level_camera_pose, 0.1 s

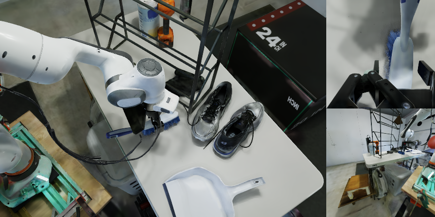R -36 889 454, 0 100 -1, -41 1 91, 66. Camera 947, 0 86 51, 100 0 0
R491722364500600499459501591066

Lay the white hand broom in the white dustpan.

R491722364500600499459501591065
